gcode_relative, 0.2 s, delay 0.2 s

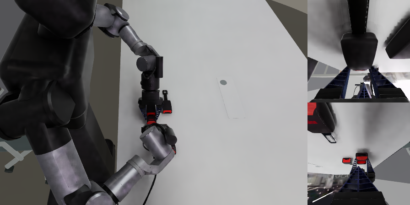R 296 -24 87, 2 64 -77, -100 4 0, 0. L 284 48 33, -1 -54 -84, 100 -3 0, 53. Camera 257 -518 960, 4 58 -81, 100 -6 0

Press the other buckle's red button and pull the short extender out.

T1 G91 G1 X-2.5 Y6.8 Z-3.5
T2 G91 G1 X0.6 Y-0.3 Z-4.3 A0.0 B0.0 C0.0 S12.4
